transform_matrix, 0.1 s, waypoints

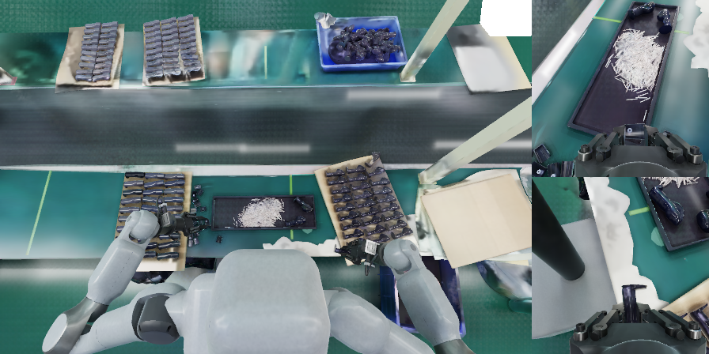R 182 -325 70, 10 41 -91, 97 -25 -1, 17. L 295 217 103, 20 -59 -78, -95 -30 -1, 27. Camera 74 -41 1285, 33 1 -94, 0 -100 -1
right matrix: 0.231 0.968 0.100 0.182 0.879 -0.251 0.405 -0.325 0.417 -0.006 -0.909 0.070; gripper: 0.017
left matrix: 0.228 -0.953 0.198 0.295 -0.748 -0.302 -0.592 0.217 0.624 -0.013 -0.781 0.103; gripper: 0.027

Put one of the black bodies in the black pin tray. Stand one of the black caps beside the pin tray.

right matrix: 0.246 0.963 0.113 0.191 0.872 -0.271 0.408 -0.294 0.423 -0.002 -0.906 0.070; gripper: 0.000
left matrix: 0.234 -0.949 0.209 0.316 -0.739 -0.314 -0.597 0.204 0.632 -0.015 -0.775 0.111; gripper: 0.000
